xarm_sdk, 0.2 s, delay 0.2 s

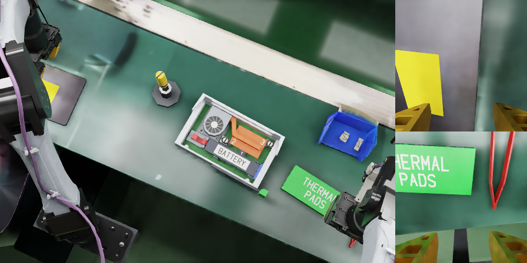R 218 -257 103, 0 0 -100, -10 -99 0, 40. L 294 475 36, -21 -3 -98, 98 4 -21, 50. Camera 57 -7 1064, 22 9 -97, 39 -92 0
right.set_servo_cartesian([217.9, -257.0, 103.1, 180.0, 0.1, -6.0])
right.set_gripper_position(362)
left.set_servo_cartesian([293.8, 474.8, 36.0, -167.8, 1.3, 92.6])
left.set_gripper_position(455)

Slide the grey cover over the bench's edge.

right.set_servo_cartesian([217.9, -257.0, 103.0, 180.0, 0.1, -6.0])
right.set_gripper_position(361)
left.set_servo_cartesian([293.8, 478.5, 15.4, -168.3, 0.6, 92.5])
left.set_gripper_position(454)
